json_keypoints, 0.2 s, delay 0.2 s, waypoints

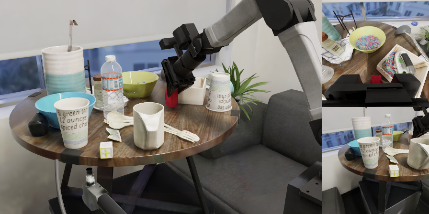R 553 -53 52, 76 -12 -64, -15 -99 0, 26. Camera -195 672 405, 70 -62 -36, -67 -74 0
{"arm": {"points": [461.9, -38.6, 128.6, 556.8, -29.8, 52.1, 549.8, -75.8, 52.2]}}

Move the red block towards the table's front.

{"arm": {"points": [404.5, -26.2, 162.9, 499.1, -29.9, 88.5, 496.3, -49.7, 88.5]}}
